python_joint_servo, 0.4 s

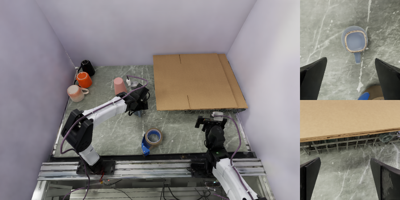R joints 12 28 0 19 20 0, 263 -308 113, 98 -14 -14, -13 -99 5, 92. L joints -38 95 70 -37 -27 -40, 327 110 114, 61 8 -79, 14 -99 1, 91. Camera -178 9 956, 55 2 -83, 3 -100 0
right.servo_j([0.212, 0.490, -0.001, 0.338, 0.341, -0.002])
right.gripper.move(0.092)
left.servo_j([-0.664, 1.659, 1.216, -0.638, -0.465, -0.698])
left.gripper.move(0.091)

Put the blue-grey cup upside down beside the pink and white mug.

left.servo_j([-0.688, 1.721, 1.324, -0.730, -0.503, -0.757])
